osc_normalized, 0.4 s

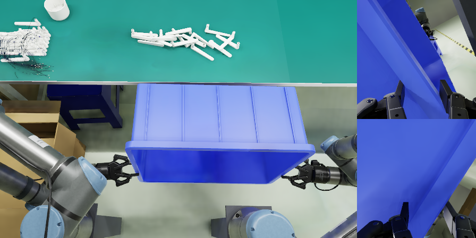R 238 -524 503, 10 98 -14, -88 2 -47, 47. L 237 123 505, 10 -99 -3, -88 -8 -47, 46. Camera 20 -44 1694, 36 -1 -93, 1 -100 2

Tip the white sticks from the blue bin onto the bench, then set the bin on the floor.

[-0.012, -0.072, -0.124, 0.002, 0.025, -0.004, 0.46, -0.008, -0.073, -0.126, 0.001, 0.028, -0.001, 0.45]
